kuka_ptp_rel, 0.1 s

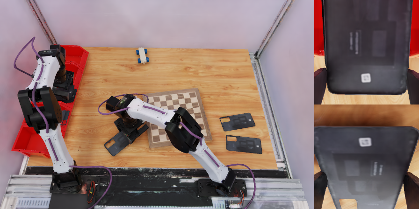R joints 58 136 115 -69 1 106, 221 110 24, 1 -2 -100, -73 -68 0, 76. L joints 11 121 106 -70 -18 -76, 413 400 93, 3 32 -95, 100 -5 1, 76. Camera -157 -26 992, 49 0 -87, 2 -100 1

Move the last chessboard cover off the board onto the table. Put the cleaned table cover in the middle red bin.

R: GRIP(62.5)
L: PTP_REL {A1 0.05, A2 0.27, A3 0.41, A4 -0.33, A5 0.08, A6 0.04}
L: GRIP(88.7)
